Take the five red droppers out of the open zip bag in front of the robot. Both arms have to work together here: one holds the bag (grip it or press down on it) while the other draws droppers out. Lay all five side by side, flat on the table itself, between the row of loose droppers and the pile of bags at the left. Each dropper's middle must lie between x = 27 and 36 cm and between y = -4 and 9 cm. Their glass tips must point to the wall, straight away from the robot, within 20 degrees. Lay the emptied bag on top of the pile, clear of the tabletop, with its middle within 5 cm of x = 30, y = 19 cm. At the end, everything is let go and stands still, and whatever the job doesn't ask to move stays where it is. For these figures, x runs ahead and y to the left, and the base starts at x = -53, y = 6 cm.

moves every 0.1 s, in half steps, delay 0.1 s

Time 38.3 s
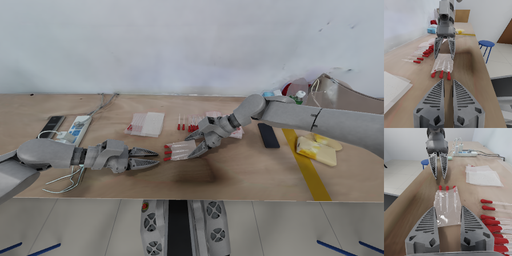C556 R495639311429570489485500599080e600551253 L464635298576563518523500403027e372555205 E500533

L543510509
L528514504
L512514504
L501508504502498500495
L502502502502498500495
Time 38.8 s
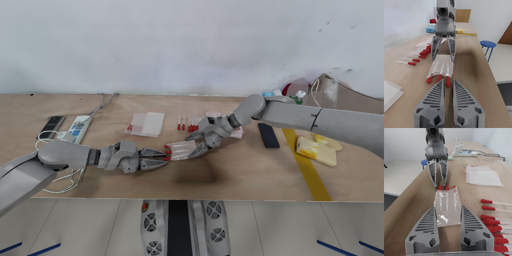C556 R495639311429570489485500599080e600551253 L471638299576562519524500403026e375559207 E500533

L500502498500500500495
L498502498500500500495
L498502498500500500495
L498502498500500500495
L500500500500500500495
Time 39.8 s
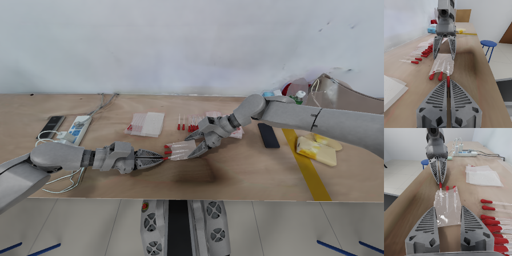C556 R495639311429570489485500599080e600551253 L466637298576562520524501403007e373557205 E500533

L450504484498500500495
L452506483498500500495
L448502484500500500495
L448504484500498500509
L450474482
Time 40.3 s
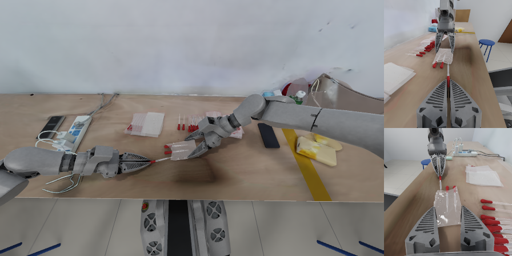C556 R495639311429570489485500599080e600551253 L452638295576562520525501403004e370552200 E500533

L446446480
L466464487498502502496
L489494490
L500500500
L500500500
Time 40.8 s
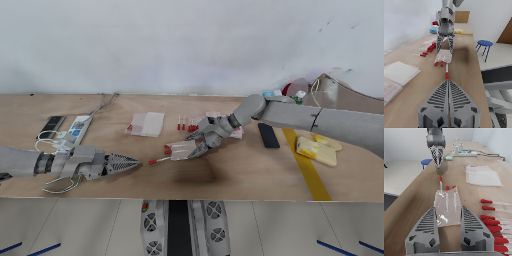C556 R495639311429570489485500599080e600551253 L444631292576562519524501403000e368545197 E500533

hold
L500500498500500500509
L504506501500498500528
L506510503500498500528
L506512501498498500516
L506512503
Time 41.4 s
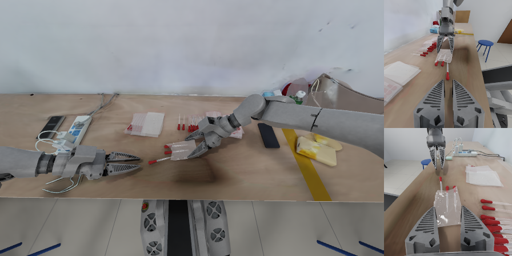C556 R495639311429570489485500599080e600551253 L445632292575563520525501403026e368546197 E500533

L505510505500496500500
L505508507
L504506501
L502504500
hold
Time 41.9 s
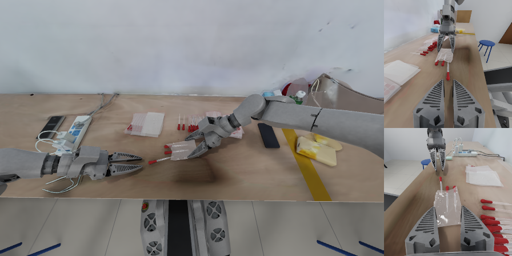C556 R495639311429570489485500599080e600551253 L446633293575562521527500404027e368547197 E500533

hold
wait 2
L519506505
L539512512
L543510513
L536508514
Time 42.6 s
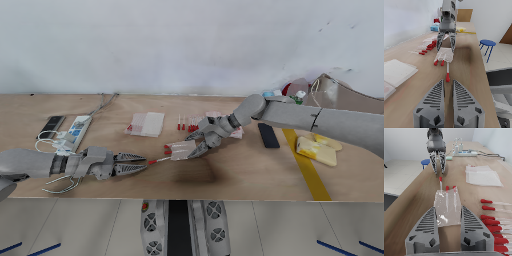C556 R495639311429570489485500599080e600551253 L450636294575563521527500404027e369549198 E500533

L523510510
L511508506
L501504504502500498495
L501498504502502498495
L502498500500502500495
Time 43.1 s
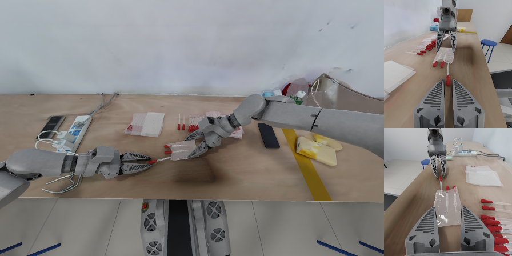C556 R495639311429570489485500599080e600551253 L454639295575562521527500404024e370553200 E500533

L502498500500500500495
L502496500500500500495
L502496500500500500495
L500498500500500500495
L500498500500500500495
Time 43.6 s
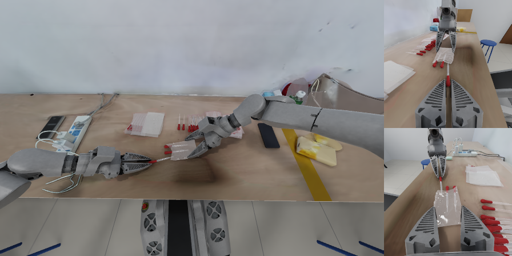C556 R495639311429570489485500599080e600551253 L454639295575563521527500404014e370553200 E500533

L481496495500500500495
L463496490500500500495
L471502492500500500495
L469474489500500500495
L458442485500500500495
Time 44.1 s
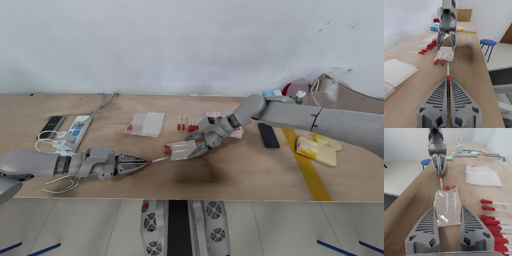C556 R495639311429570489485500599080e600551253 L449637294575562521527501404007e369550199 E500533

L470464487500500500495
L490496488498502502495
L501504492498502500509
hold
hold
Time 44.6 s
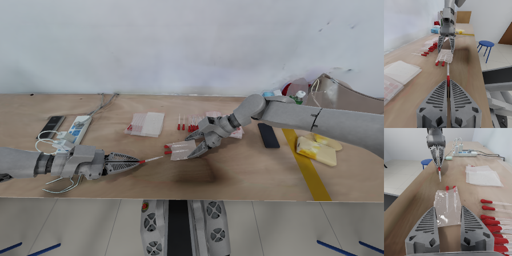C556 R495639311429570489485500599080e600551253 L444631292575562521526500404007e367545196 E500533

hold
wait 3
L525496532500474500500
L549492564500448500500
L560502558496442501500
L561506552494442501500e515564480
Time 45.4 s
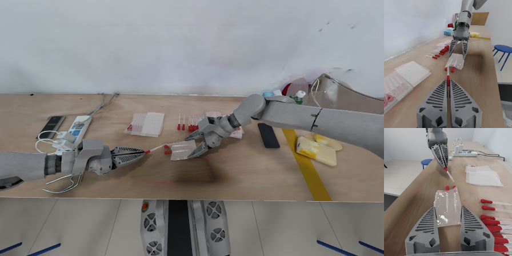C556 R495639311429570489485500599080e600551253 L450628303568561540549502413008e368546194 E500533

L563502554496442499500e533606493
L569506551496442497500
L572500559498444498500
L575492568501444496500
L576492572503444496500
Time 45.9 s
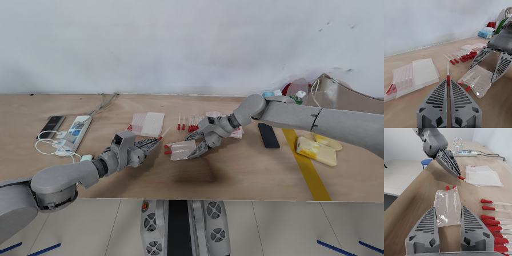C556 R495639311429570489485500599080e600551253 L462630320537563568587502451008e382572196 E500533

L578496573501444496500
L570502569501448494500
L565506566501450494500
L541522551501470496500
L527532536501492496500
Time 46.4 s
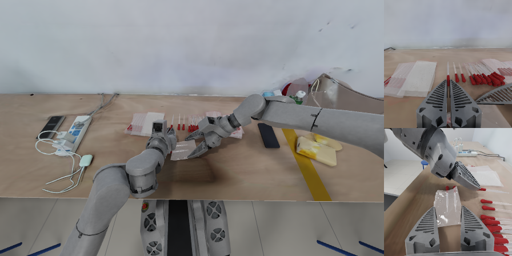C556 R495639311429570489485500599080e600551253 L477633337503562578600501496008e420596209 E500533

L501530520e521504497
L497522510e522508487
L505520495496500497514
L503512494496500499512
L501506496498500500506
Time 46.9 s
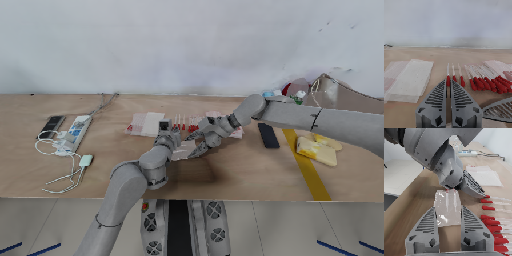C556 R495639311429570489485500599080e600551253 L479638341502562578600500498016e426596210 E500533

L499504496
L498502498
L498504498
L498502498
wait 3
L499478492
L498452484
L496450473500520500510
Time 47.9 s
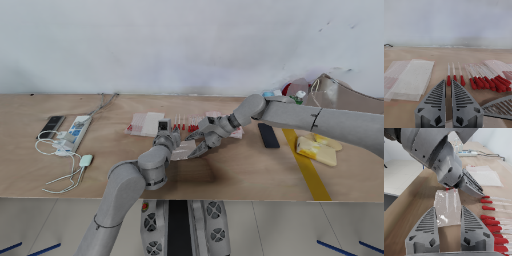C556 R495639311429570489485500599080e600551253 L478636340501563578600500498018e424596210 E500533

L491462464500538500510
L468478455502550502505e355458480
L463484448502560502500
L455492451503562507500
L452496456503562507500
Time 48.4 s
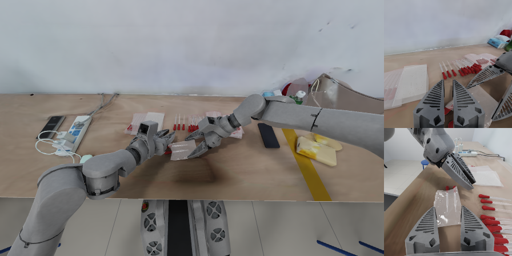C556 R495639311429570489485500599080e600551253 L476629328535562570591497458027e399586206 E500533

L450500458503562507500
L445502461503562505500
L449504466503560505500
L452502470504558503500
L460500472504552501500
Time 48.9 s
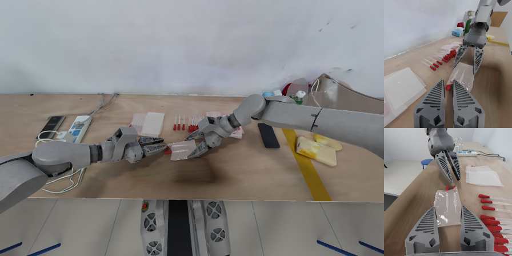C556 R495639311429570489485500599080e600551253 L469631314567563540552498415027e374558206 E500533

L463502474506546501500
L471508475504544501500
L475510476504544501500
L487500494504526501500
L499492508504506501500
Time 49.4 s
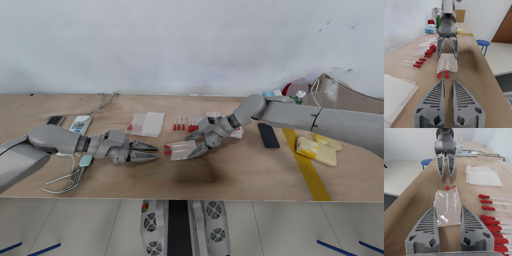C556 R495639311429570489485500599080e600551253 L461635304577563511515499401027e375555215 E500533

L501496504
hold
hold
hold
L519506505
L541512508
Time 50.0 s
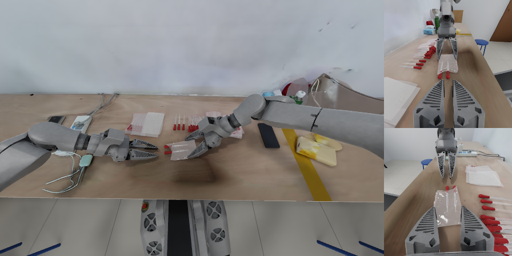C556 R495639311429570489485500599080e600551253 L462634305577563511514501401027e376555217 E500533

L550512506
L545510509
L527512506
L512514504e504494515
L502510502500500498495e500488512
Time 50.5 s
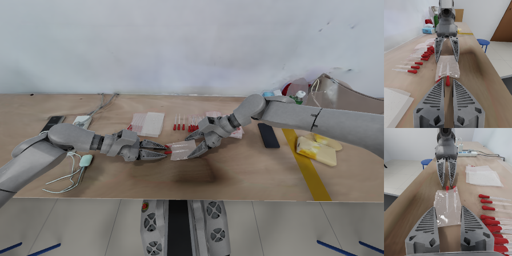C556 R495639311429570489485500599080e600551253 L471638306577563510513500401027e379558220 E500533

L497494510502500498495
L497494508500500500495
L499496504500500500495
L502496502500500500495
L502498500500500500495
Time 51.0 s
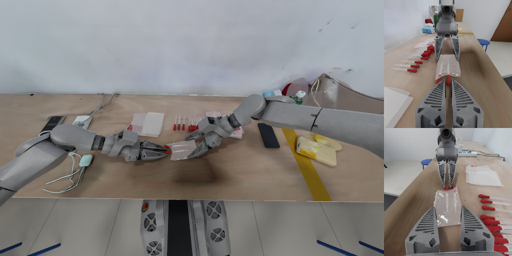C556 R495639311429570489485500599080e600551253 L470639307577563511513500401018e379556221 E500533

L502498500500500500495
L502498500500500500495
L478498497500500500495
L454496495500500500495
L434498492500500500495
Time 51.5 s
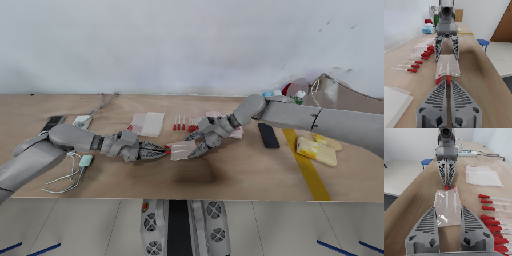C556 R495639311429570489485500599080e600551253 L468638306577562510513500401009e378556221 E500533

L427502489500500500495
L443506489500498500495
L445506490500498500495
L441504487498500500495e488476496
L445504492498500502509e490474500
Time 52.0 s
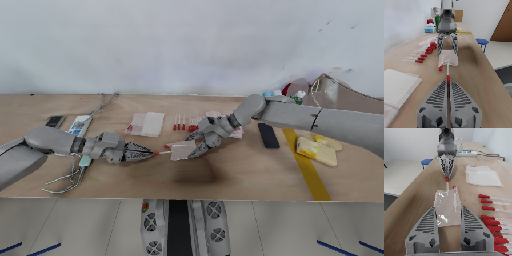C556 R495639311429570489485500599080e600551253 L454638304578562510514500401007e375552217 E500533

L439466501
L438438497
L460456498
L484488500
hold
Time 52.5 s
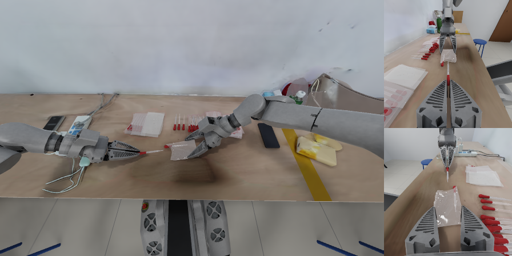C556 R495639311429570489485500599080e600551253 L442631303577563511514500401007e371545214 E500533

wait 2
L519496519500474500500
L540492543502450500500
L544504533498442502500
L544508529496440501500
L544512527494442501500
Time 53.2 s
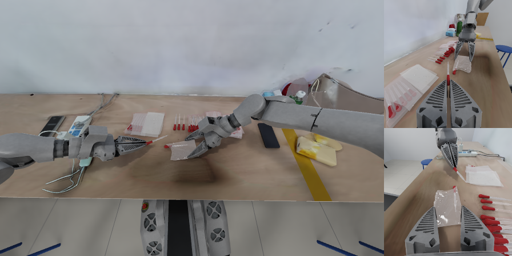C556 R495639311429570489485500599080e600551253 L450627314569561539548502412007e368543206 E500533

L546514527496442501500e507546479
L547512534498442502500e521582495
L561524521494444497500
L560514529496448497500
L545504521498468498500
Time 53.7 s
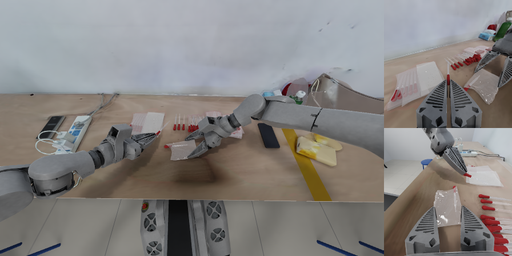C556 R495639311429570489485500599080e600551253 L459628325538562568587501450007e374557204 E500533

L551504524500466498500
L547510539500450498500
L565510540499444496500
L556510533499458496500e643602530
L542504529501472494500e616570508
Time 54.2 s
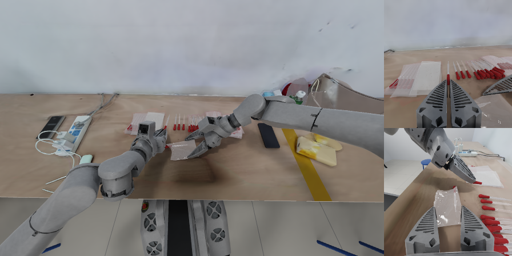C556 R495639311429570489485500599080e600551253 L468631335508562578599502488007e395581214 E500533

L526532516499488496500
L518546517
L502538514e528518490
L498522510e531522482
L509522493496500499514
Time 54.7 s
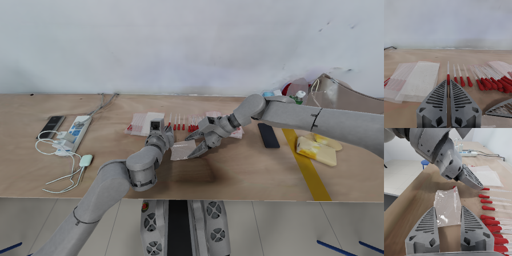C556 R495639311429570489485500599080e600551253 L472636341502561579600501497007e410590215 E500533

L505514493496500499512
L498504498500498500506
L498504498
L498504498
L498504498
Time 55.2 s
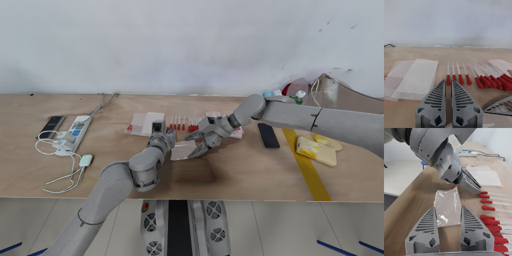C556 R495639311429570489485500599080e600551253 L473638340502562579600500497018e412591214 E500533

L498502500
hold
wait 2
L499478492
L498454486
L499452478500518500510
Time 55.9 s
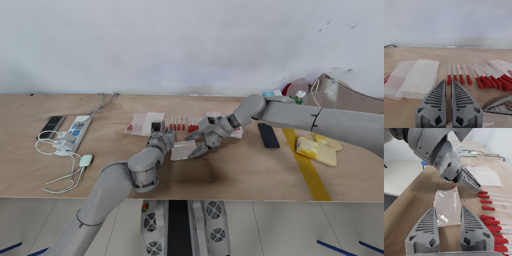C556 R495639311429570489485500599080e600551253 L472635339501562579600501498018e410591213 E500533

L496462471500532500510e452490470
L479476464500546502506e402460465
L483492451498558502500
L464498456499560504500
L461496466501560504500
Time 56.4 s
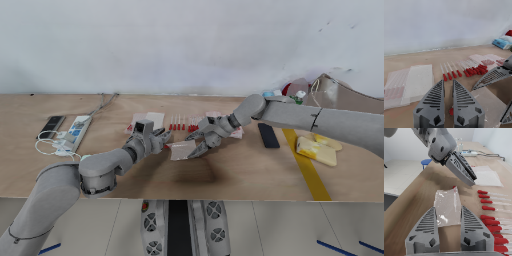C556 R495639311429570489485500599080e600551253 L472628330532562572592498461028e392581208 E500533

L458498467503560507500
L456500467503560505500
L458502471501560504500
L461502476502558502500
L464496482504550501500
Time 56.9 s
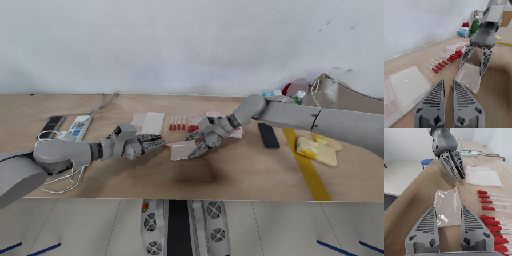C556 R495639311429570489485500599080e600551253 L466631319564563544557499418028e374556208 E500533

L470500483504544501500
L476506482502542500500
L482506485502542498500
L492496499504524499500
L500488510504506499500
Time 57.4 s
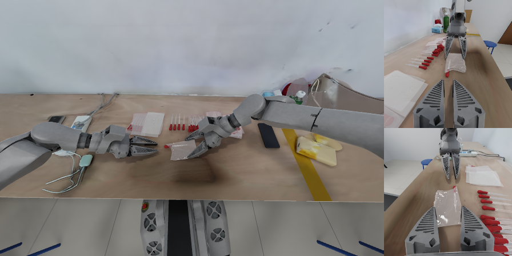C556 R495639311429570489485500599080e600551253 L460635312576563517522499402028e376553218 E500533

L501492504
L500494502
L500494502
L500496502
L500496502
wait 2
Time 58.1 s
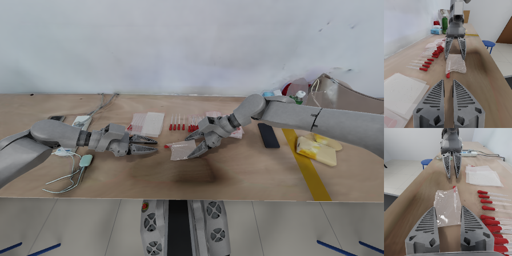C556 R495639311429570489485500599080e600551253 L460634313577562516520500402028e376553220 E500533

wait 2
L521504505
L543510511
L549516509
L543516509
L525518506
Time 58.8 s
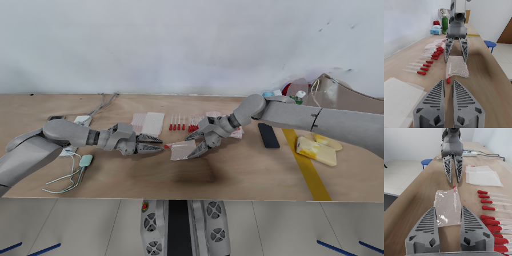C556 R495639311429570489485500599080e600551253 L467636314577562516520501402028e378555222 E500533

L512518504
L502512502500498502495
L502506500500498502495
L500506498498500502495
L498506498498500500495e499492504
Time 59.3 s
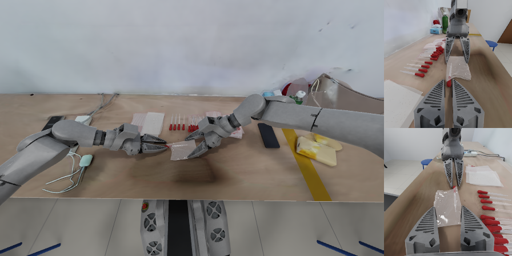C556 R495639311429570489485500599080e600551253 L469638315576562517521501402022e380557223 E500533

L498504498500500500495
L497500504502500500495
L500500500500500500495
L500502498500500500495
L476502496500500500495
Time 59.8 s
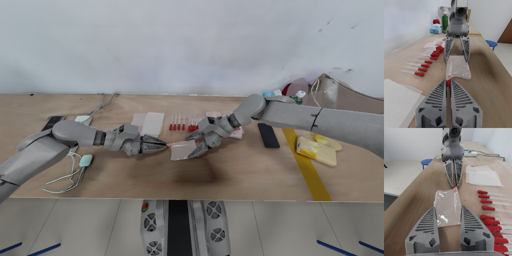C556 R495639311429570489485500599080e600551253 L469638315576562517521500402012e380556224 E500533

L452500495500500500495
L434498494498500500495
L428500493498500500495
L444500496500498500495
L444498498502498500495
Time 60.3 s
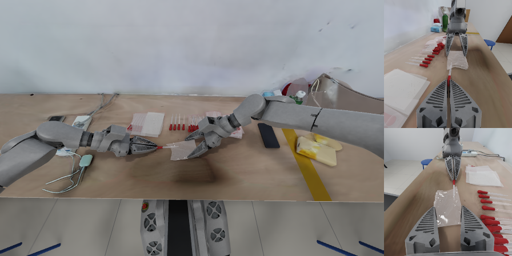C556 R495639311429570489485500599080e600551253 L457638314576563516521500402006e377553222 E500533

L441502491500500500495
L445504492498500500509
L446472494e484466496
L440440497e475450488
L455452505
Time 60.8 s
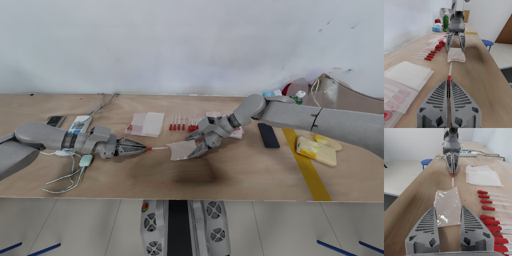C556 R495639311429570489485500599080e600551253 L443635312577562515521499402007e375550220 E500533

L483482504
L500496500
hold
hold
hold
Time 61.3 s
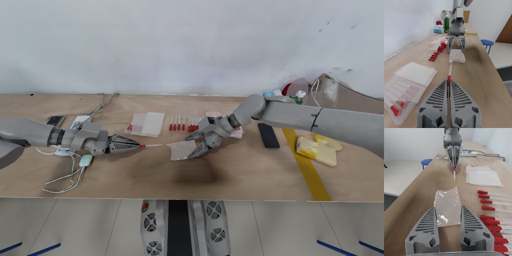C556 R495639311429570489485500599080e600551253 L440631312576563516521500402007e373546218 E500533

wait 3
L518496515500474500500
L534492531500448500500
L536508518496440501500
L537516512495440503500
L537516512495442503500
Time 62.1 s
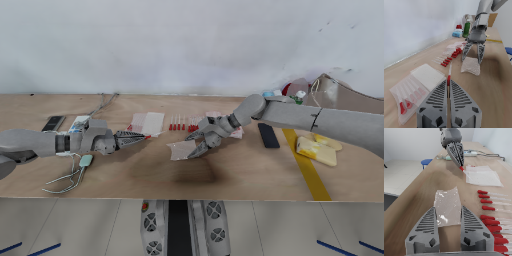C556 R495639311429570489485500599080e600551253 L447626321566561544554501416007e369544208 E500533

L539514512494442501500
L542514516496444501500e520576491
L548512519498444502500e538608506
L557526509494448497500
L544512507498468498500
